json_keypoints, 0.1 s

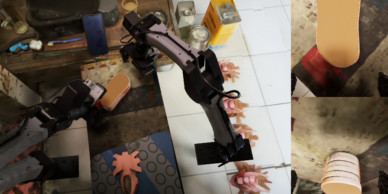R 353 -15 72, -17 34 -93, -81 -58 -7, 93. L 212 130 98, 38 -35 -86, -68 -74 1, 93. Camera -48 -40 933, 31 -1 -95, -10 -100 -2
{"right": {"points": [373.2, -55.7, 183.7, 399.2, 17.7, 76.1, 307.3, -48.4, 68.7]}, "left": {"points": [166.1, 172.0, 201.2, 173.5, 88.2, 98.8, 249.6, 171.2, 98.2]}}

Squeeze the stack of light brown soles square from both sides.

{"right": {"points": [372.3, -57.2, 189.3, 399.9, 17.1, 82.7, 308.1, -49.9, 73.2]}, "left": {"points": [167.6, 170.7, 204.9, 174.3, 86.5, 102.4, 252.0, 169.9, 102.3]}}
